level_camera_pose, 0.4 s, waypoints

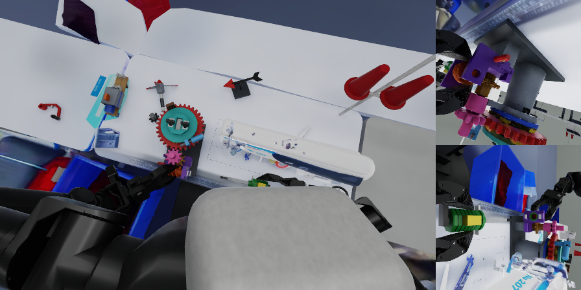R 149 795 14, -87 45 19, 21 -2 98, 38. L -154 769 65, 81 31 50, 7 -90 43, 40. Camera 863, 0 98 20, 100 0 0
R537699253413545519521498598038 L462692266581531550507410543040

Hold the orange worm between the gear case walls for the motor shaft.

R509691257416550519518493598024 L462692266581531550507410543027
